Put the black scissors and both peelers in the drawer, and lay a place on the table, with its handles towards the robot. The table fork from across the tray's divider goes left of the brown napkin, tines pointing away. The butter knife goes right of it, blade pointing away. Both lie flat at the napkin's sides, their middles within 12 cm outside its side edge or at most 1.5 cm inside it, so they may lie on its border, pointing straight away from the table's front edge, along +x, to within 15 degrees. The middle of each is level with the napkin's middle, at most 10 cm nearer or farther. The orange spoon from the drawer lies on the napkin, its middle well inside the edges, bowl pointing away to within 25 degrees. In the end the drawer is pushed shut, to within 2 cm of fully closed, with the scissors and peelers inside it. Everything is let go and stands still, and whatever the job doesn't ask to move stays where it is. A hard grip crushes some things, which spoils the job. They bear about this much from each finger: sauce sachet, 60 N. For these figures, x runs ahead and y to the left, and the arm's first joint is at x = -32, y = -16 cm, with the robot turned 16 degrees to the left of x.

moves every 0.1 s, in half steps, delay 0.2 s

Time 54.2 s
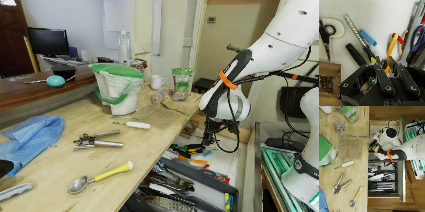C526 R558631395486599501468496405027e605477342

R486544496506512492500
R488532514504508493500
R487522523505508496500
R487516520502506497500
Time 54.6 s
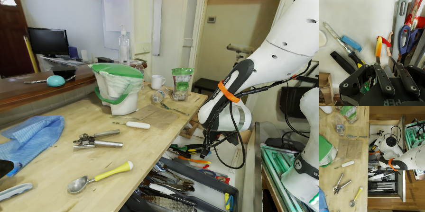C526 R557636388489599502464498407027e602479337

R486514517502506497500
R487512516
R489512512
R494512508
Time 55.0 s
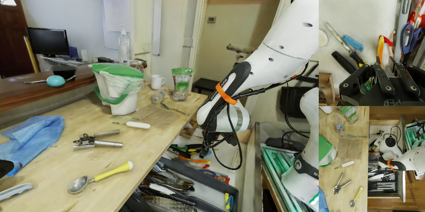C526 R556636390489599504462499408027e600481336

R499510502
R501506498
R501502496
R501498496
